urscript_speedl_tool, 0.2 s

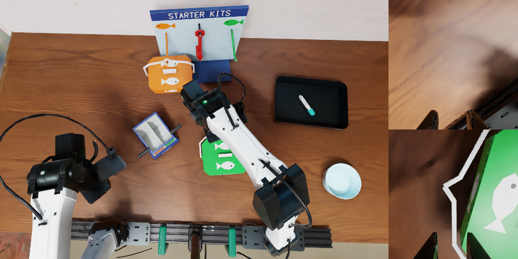R 69 754 193, 19 98 5, 30 -1 -95, 18. L -280 720 20, -2 100 -3, 66 -1 -75, 20. Camera 874, 0 97 25, 100 0 0

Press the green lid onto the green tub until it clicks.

speedl(in_tool([0.000, 0.000, 0.000, 0.00, 0.00, 0.00]), a=5) # right
rq_move(210) # right
speedl(in_tool([0.050, -0.122, -0.015, 0.00, -0.01, -0.22]), a=5) # left
rq_move(202) # left
